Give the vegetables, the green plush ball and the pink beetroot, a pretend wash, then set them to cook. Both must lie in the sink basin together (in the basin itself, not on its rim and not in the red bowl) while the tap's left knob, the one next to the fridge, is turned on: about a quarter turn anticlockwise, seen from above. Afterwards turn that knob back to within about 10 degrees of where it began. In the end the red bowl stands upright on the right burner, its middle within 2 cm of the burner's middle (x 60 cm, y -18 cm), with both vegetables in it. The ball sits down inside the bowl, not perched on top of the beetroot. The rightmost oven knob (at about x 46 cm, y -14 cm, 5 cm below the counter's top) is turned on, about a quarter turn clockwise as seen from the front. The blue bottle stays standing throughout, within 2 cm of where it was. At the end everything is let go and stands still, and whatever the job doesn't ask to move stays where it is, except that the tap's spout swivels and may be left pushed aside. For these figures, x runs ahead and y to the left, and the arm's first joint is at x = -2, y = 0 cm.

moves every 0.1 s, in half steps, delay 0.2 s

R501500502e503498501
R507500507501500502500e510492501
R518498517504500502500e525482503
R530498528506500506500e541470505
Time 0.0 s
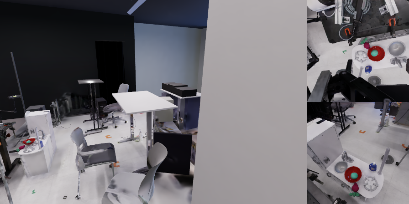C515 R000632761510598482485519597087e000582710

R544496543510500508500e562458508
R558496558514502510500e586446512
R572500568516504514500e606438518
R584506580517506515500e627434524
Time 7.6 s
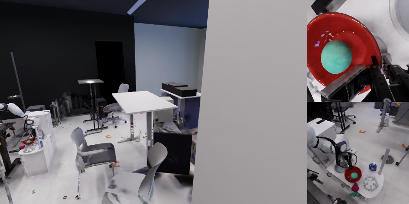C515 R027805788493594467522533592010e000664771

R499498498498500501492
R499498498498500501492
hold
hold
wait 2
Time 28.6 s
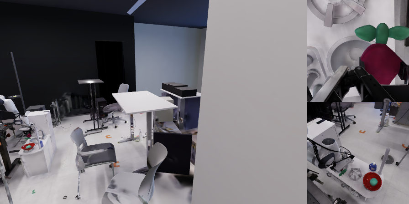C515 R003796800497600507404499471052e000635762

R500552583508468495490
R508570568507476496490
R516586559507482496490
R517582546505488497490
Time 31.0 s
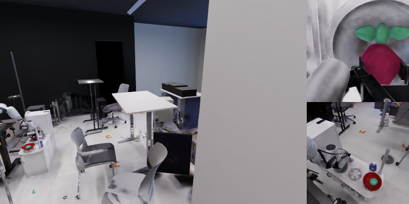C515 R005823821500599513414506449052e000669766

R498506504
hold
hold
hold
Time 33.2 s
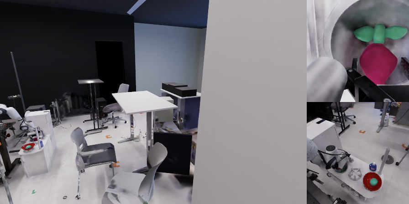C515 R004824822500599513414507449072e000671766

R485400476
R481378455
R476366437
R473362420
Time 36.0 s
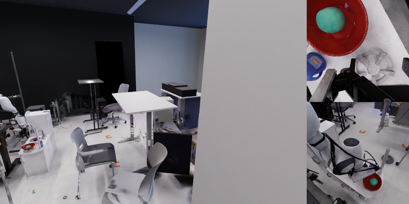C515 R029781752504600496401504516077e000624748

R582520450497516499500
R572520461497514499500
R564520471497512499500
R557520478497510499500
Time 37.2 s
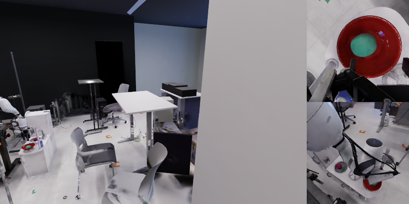C515 R046782736502600493404504529077e000632740

R527514497
R524512501
R521512503
R521512503
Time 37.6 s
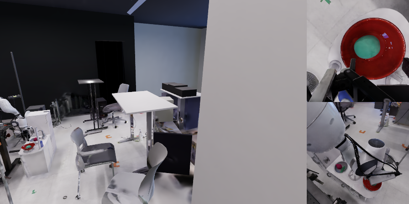C515 R047782734503600493405505530077e000633740

R521510503
R520506502
R516502499
R509498499
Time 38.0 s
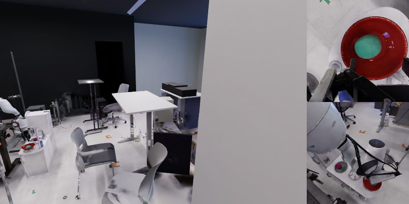C515 R049783735502600493405504531077e000635740

R504496500
R500496500
R497496499
R497498499
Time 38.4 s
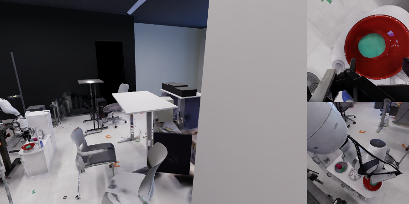C515 R051784735503600493405505532077e000637740

R494498499
R494498499
R496498498
R497498499
R496498500
R496498500
R496522498
R496546498
R498576497
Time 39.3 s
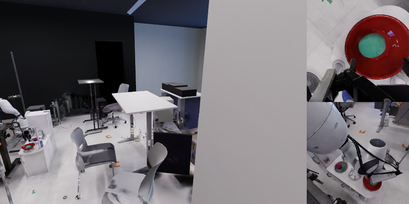C515 R051784735503600493405505531077e000637740

R505592497
R515596498
R521578499
R524566501
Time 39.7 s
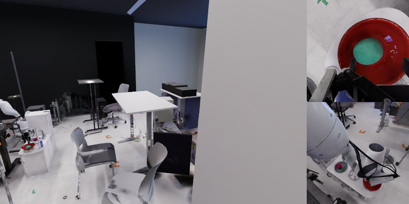C515 R047792733500600492405503531077e000642739

R527556504501500494500
R527548504501500494500
R525544506
R521538503
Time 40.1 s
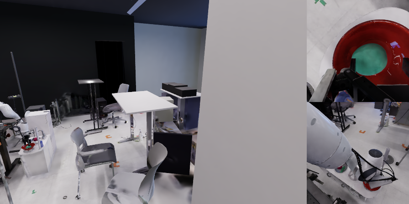C515 R048801733500600491405503531077e000652739

R518530503
R517526501
R514526500
R513528501
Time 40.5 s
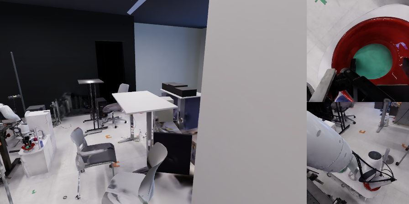C515 R049805733501600491405504531077e000657738

R513530501
R511524502
R511518502
R511512502
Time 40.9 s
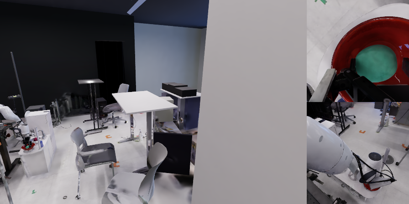C515 R049807733502600491405504531077e000660738

R511508502
R511508502
R508508502
R506506501
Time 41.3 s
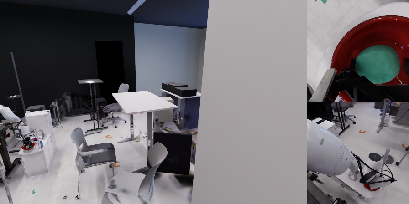C515 R050809733502600491405505531077e000661737

R503504501
hold
hold
hold
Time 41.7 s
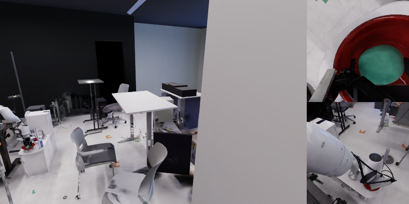C515 R051809732503600491405505531077e000663737

hold
R498498504
R497500502
hold
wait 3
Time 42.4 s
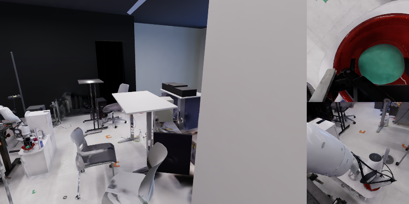C515 R051810733503600492405505531077e000663737

R497498499500500500460
R498498501500500500460
R498498501500500500460
R498498501500500500460
R498498501500500500460
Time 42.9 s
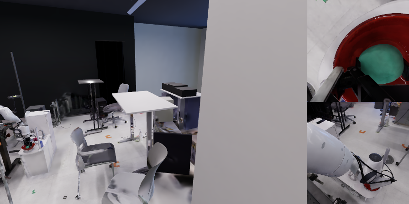C515 R051810733503600492405505531060e000663737

R498498501500500500460
R498498501500500500460
hold
hold
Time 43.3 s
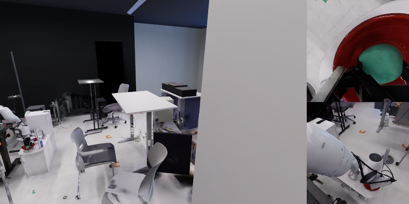C515 R051810733503600492405505531057e000663737

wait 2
R499476498
R499452498
R498416501
R495388503
R479386518
R459392533
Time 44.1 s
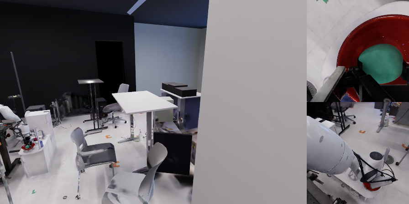C515 R051804733503600492405505532058e000657737

R437426550
R423454561
R423476558
R425486557
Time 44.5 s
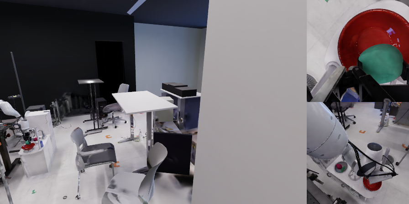C515 R048791739502600492405504531058e000642741

R428490555
R432488557
R455488538
R460488542
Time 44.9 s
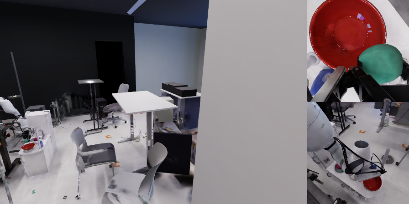C515 R036790749501600492405504530058e000636748

R461490546500504496490
R455492557501504494490
R453498568503502498490
R455502574506498498490
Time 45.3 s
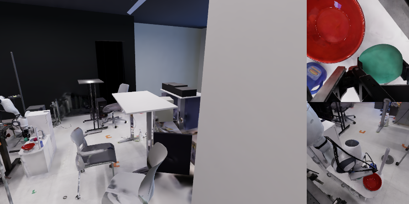C515 R028790757501600492404503529058e000633754

R460504575508496497490
R469506574509496499490
R473510574509496499490
R476512574509494499490
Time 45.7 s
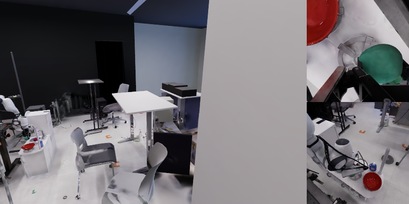C515 R019791770500600495404501526058e000632759

R490510551506498498490
R490514551506496498490
R489520557508496497490
R485526569508494497490
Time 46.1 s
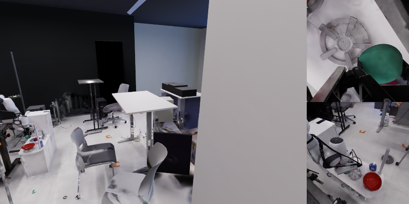C515 R013792782498600499403498522058e000632761

R496526553507496496490
R498534556507494496490
R499542562508494497490
R502544563509494499490
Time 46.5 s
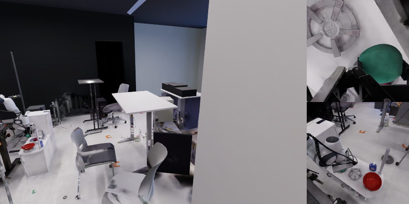C515 R007793792496600502402496518058e000632763

R507564560508494497490
R511582555505496497490
R519580540
R522590531
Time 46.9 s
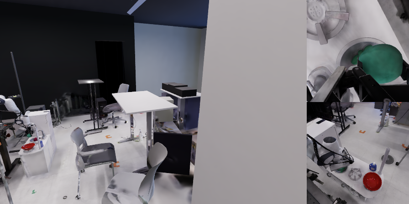C515 R003797801495600506401494515057e000637765

R527590523
R529586520
R529570515
R527564509
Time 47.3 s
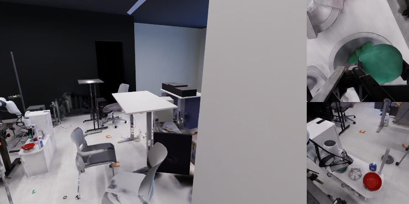C515 R002807806495600507401494513057e000646768

R526556507
R524552504
R523546502
R522540500
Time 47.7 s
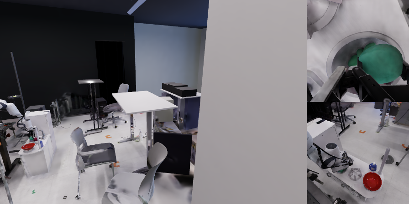C515 R003813807496600508401495513058e000654768

R521538499
R519536500
R518538498
R518538498
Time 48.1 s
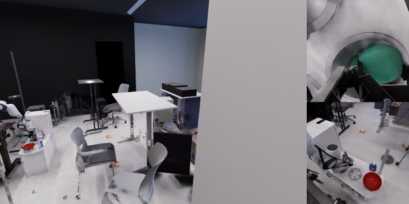C515 R004817808496600508401495514057e000658768

R517532496
R517526496
R518522495
R518518495
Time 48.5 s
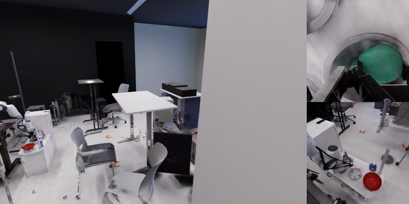C515 R004819808496600508401495514057e000661767

R517518496
R517516496
R513512499
R510506501
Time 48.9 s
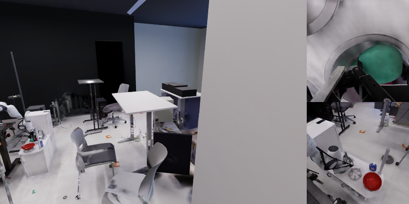C515 R004821808496600507401495514057e000662767

R506500501
hold
R500496500
R499496498
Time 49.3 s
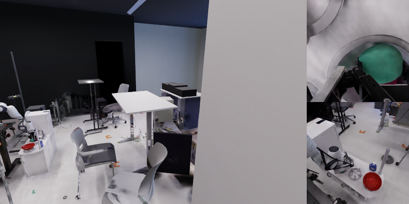C515 R006822808497600507401496515058e000665768

R498498497
R498498497
R498498497
R496498498
R496498498
R496498498
R496498498500500500514
R496498498500500500514
R497498499500500500514
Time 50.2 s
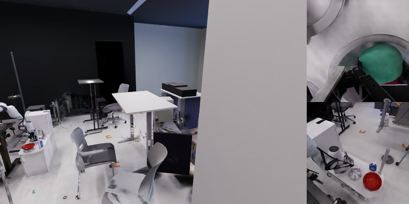C515 R006822808497600507401496515057e000665768

R497496499500500500507
R500496500
R500496500
R500496500
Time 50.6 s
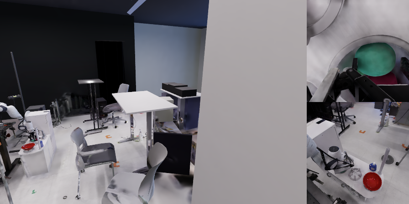C515 R006822808497600507401496515072e000665768

R500496500
R500496500
hold
hold
R497478499
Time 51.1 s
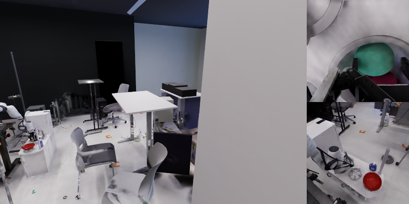C515 R006822807497600507401496515071e000664768

R494458499
R486422497
R477392498
R461380501
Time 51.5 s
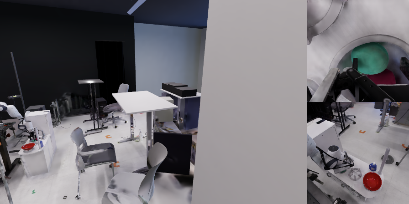C515 R006819807497600507401496515071e000661768

R447376503
R447402503500484500500
R456428502503470498500
R468452502504458495500
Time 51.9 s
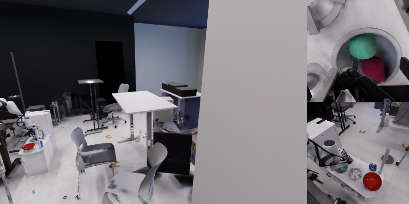C515 R003804808498600507401497515071e000646770

R478468502506450494500
R485476507507448493500
R492478510507446493500
R497480514507444493500
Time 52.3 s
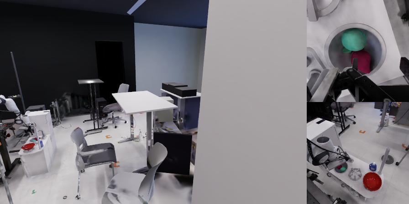C515 R000796808498600507400498496071e000636770

R502482518510444494500
R504486521510444494500
R507488522510444494500
R511492524509444492500
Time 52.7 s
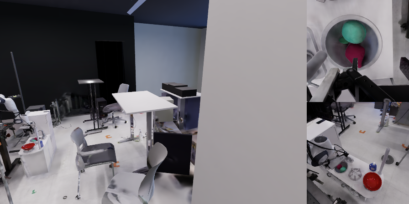C515 R000794809499600509405502470071e000633767

R512494526509444492500
R514496529508446490500
R518498531510446489500
R524500537508446486508
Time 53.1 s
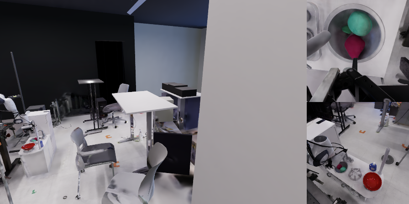C515 R000793811499599512416506446071e000633764

R528504544508446486508
R540510555508446483510
R548516564508446483505
R558524570508452483508
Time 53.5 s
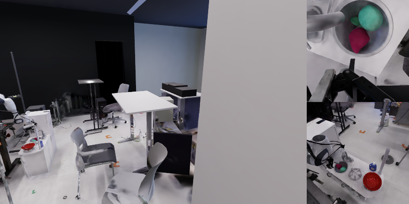C515 R000791815501599514434511426079e000633763

R565532568505456482500
R570540565504470483500
R570544558500480486500
R564544552499486487500
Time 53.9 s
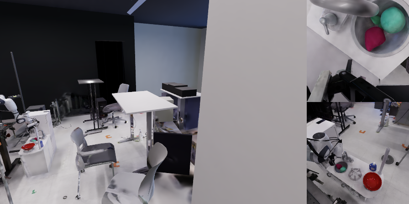C515 R003791822505598517453518414087e000636764

R554538539498490489500
R548536531496492490500
R547532525497494492500
R544530522496494493500
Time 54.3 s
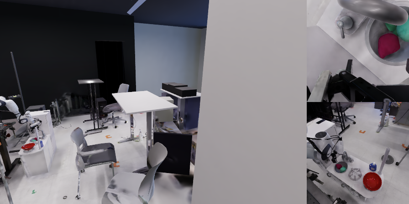C515 R009793829509598518458520412087e000642766

R542528521496494493500
R541528519496494493500
R538528519497494492500
R535528518497494492500
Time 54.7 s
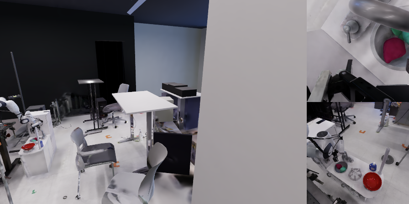C515 R012794831510598518459520411087e000646767

R533528515497494492500
R528526511497494495500
R524522508497494495500
R521520508497496495500
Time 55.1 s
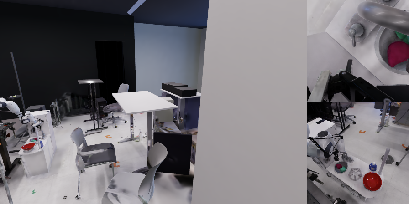C515 R015795833512598518460521411087e000648768

R519520507498496497500
R518520505498496497500
R517520504496496498500
R518514505
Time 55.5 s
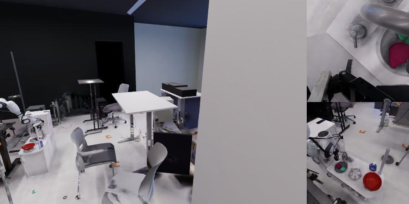C515 R015796833512598518460521411087e000649768

R520506509
R518498510
R513494509
R508494505
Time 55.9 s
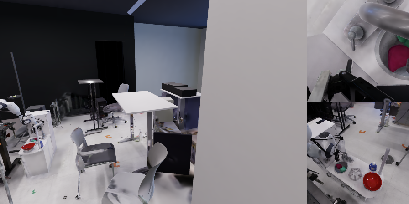C515 R016799833512598516462520410087e000652768

R503496501
hold
R495500496
R495500496
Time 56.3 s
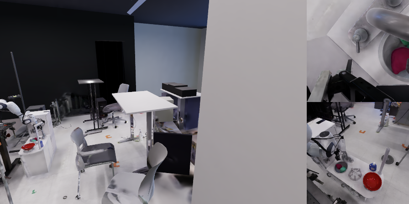C515 R018798834513598517462520410087e000653768

R496500498
R496498498
R496498498
R496498498
R496498498
R496498498
R501506502
R508514505
R515526512
R522538517
R525546520
R523552521
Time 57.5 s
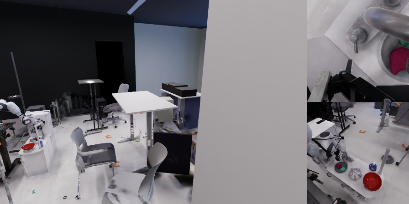C515 R018800833513598516462519409087e000655768

R518552521
R514552522
R513544520506500498500
R512538519506502498500
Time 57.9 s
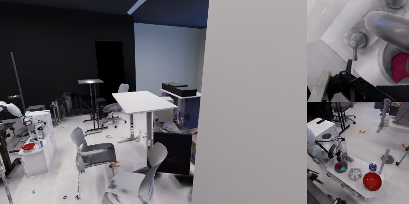C515 R019806834513598515463518409087e000662768

R511530517
R511522517
R508518516
R507516515
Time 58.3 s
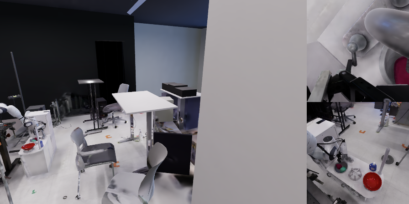C515 R020811834514598515463519409087e000669767

R504510507503498498500
R500506500502496496500
R499504491501494494500
R498502485499492491500
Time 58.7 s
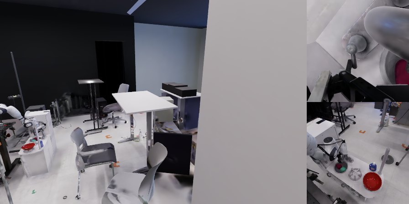C515 R020812834514598515464520409087e000671767

R497500473498488489500
R497498466497488488500
R499492472496490490500e501472513
R503488475497492492500
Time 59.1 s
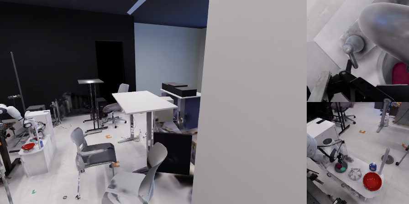C515 R020814832517597516469520407087e000671767

R506486480497492492500
R509484480497492492500
R508486486498494494500
R508486486500496496500
